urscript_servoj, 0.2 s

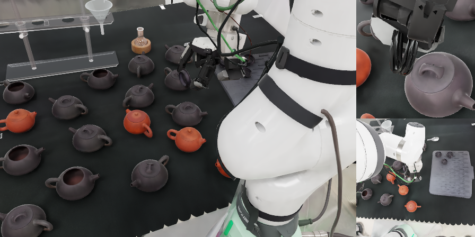R joints -5 4 -8 -138 12 122 -80, 449 -5 147, 4 50 -87, 98 16 14, 54, tips -13 -77 261, -14 2 267, -38 -48 187, -55 -49 184, -73 -50 175. Camera -247 307 724, 66 -27 -70, -35 -94 4
servoj([-0.0838, 0.0748, -0.1361, -2.4150, 0.2034, 2.1228, -1.4020])
rq_move(108)
set_thumb([-0.013, -0.077, 0.261])
set_index([-0.014, 0.002, 0.267])
set_middle([-0.038, -0.048, 0.187])
set_ring([-0.055, -0.049, 0.184])
set_little([-0.073, -0.050, 0.175])

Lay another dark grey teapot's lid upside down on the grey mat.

servoj([-0.2540, 0.4014, -0.2070, -2.0646, 0.3397, 1.8590, -1.6524])
rq_move(162)
set_thumb([-0.013, -0.078, 0.261])
